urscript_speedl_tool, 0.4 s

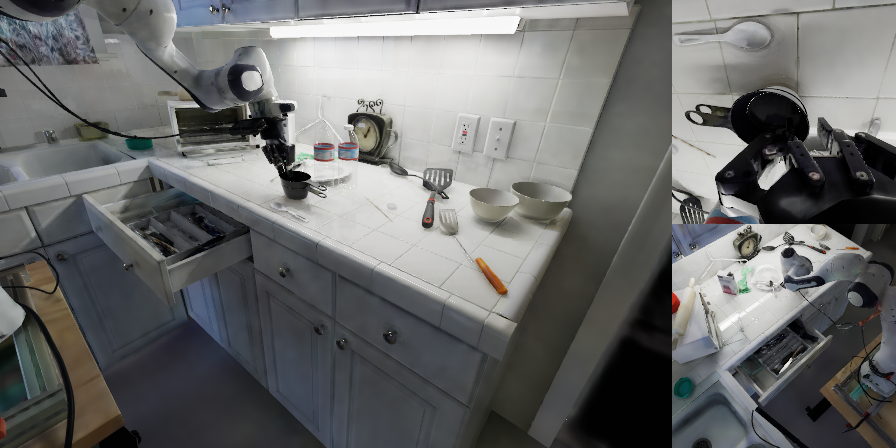R -150 331 962, 25 97 -4, -71 21 68, 31. Camera 605, 1 46 89, 100 -1 0

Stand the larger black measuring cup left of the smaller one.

speedl(in_tool([-0.001, 0.000, 0.001, 0.00, 0.00, 0.02]), a=5)
rq_move(255)
